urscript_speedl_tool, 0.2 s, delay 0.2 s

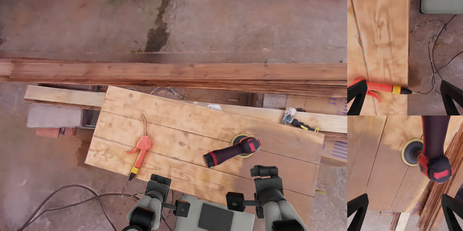R 169 675 -95, -1 95 30, -14 -30 94, 89. L -147 753 -151, 0 100 1, -25 1 -97, 89. Camera 1652, -13 98 16, 99 13 0

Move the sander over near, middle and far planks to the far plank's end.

speedl(in_tool([0.028, 0.055, 0.052, -0.06, 0.00, -0.12]), a=5) # right
rq_move(2) # right
speedl(in_tool([0.000, 0.000, 0.000, 0.00, 0.00, 0.00]), a=5) # left
rq_move(3) # left
